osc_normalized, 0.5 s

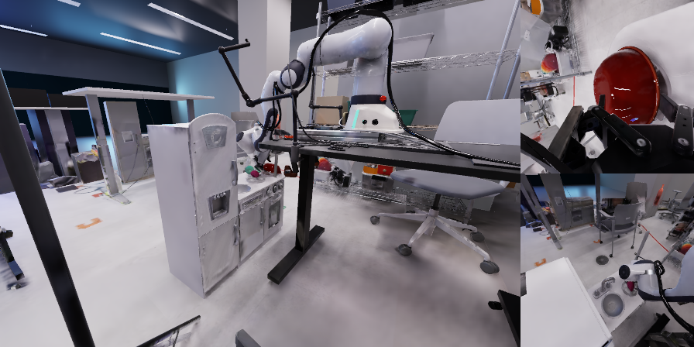R 609 -115 69, -4 -74 -67, 3 67 -74, 76. Camera -240 977 434, 62 -73 -29, -77 -64 0

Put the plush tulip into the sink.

[0.012, 0.229, 0.385, 0.108, -0.051, -0.068, -0.85]
